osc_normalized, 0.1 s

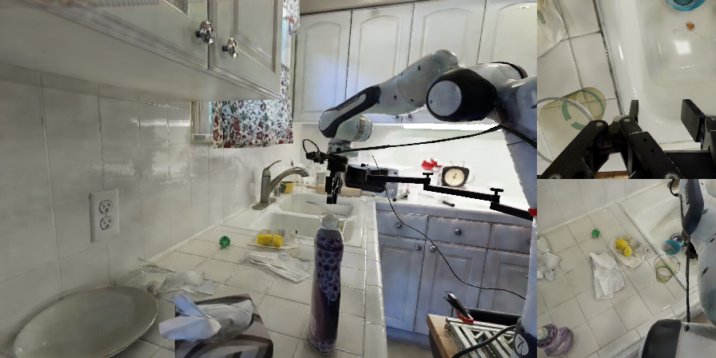R 422 -472 336, 8 16 -98, -33 -93 -18, 40. Camera 449 572 575, 20 -97 -16, -98 -21 3

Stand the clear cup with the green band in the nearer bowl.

[0.004, 0.035, 0.004, 0.001, -0.002, 0.005, 0.04]
